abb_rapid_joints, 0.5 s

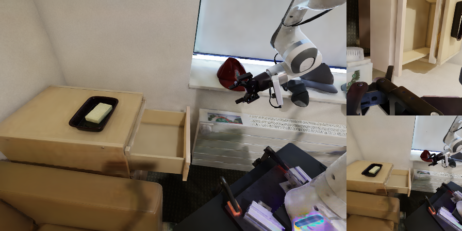R joints -18 36 -27 -123 74 104 -69, 462 -195 107, 43 70 -57, 30 48 82, 90. Camera 76 408 525, 62 -44 -65, -54 -84 6
MoveAbsJ [-18.1,35.5,-27.4,-122.9,74.2,103.9,-69.2], vmax, fine, tool0;
g_MoveTo 90.0;

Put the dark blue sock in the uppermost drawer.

MoveAbsJ [-14.9,28.3,-37.6,-120.4,59.2,112.5,-53.9], vmax, fine, tool0;
g_MoveTo 89.6;
